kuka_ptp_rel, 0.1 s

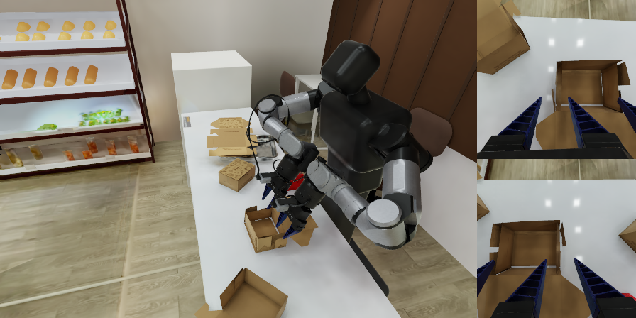R joints -82 -29 81 -117 -43 92 16, 346 5 103, 52 3 -85, 5 -100 0, 56. L joints -53 62 -66 -140 31 91 -3, 341 166 105, 53 3 -85, 6 -100 0, 56. Camera 658 762 879, -20 -80 -56, -97 24 1

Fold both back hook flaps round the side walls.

R: PTP_REL {A1 0.11, A2 0.06, A3 0.05, A4 0.08, A5 -0.02, A6 -0.06, A7 -0.01}
R: GRIP(55.9)
L: PTP_REL {A1 -0.02, A2 0.08, A3 0.02, A4 -0.02, A5 0.06, A6 -0.05, A7 0.03}
L: GRIP(56.3)
